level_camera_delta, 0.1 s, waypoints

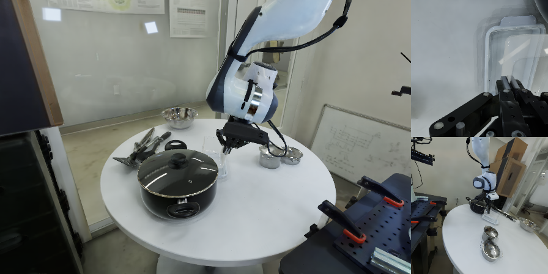R 90 420 713, -23 95 23, -97 -24 2, 3. Camera 515, 1 45 89, 100 -3 0

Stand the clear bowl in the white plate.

R499502501499500501497
